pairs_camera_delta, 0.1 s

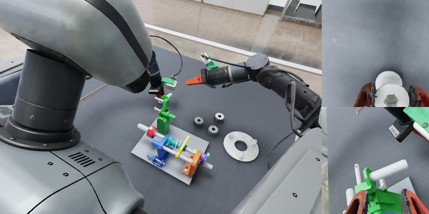R 110 -85 700, -83 13 55, 56 7 83, 22. L 1 -49 912, 25 69 68, -29 72 -63, 23. Camera 696, 0 -66 -76

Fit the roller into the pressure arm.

R: position x=+0 y=+0 z=+0 grip=-1 | L: position x=-4 y=-21 z=-17 rotation rx=-4.2 ry=-1.8 rz=-3.9 grip=-23
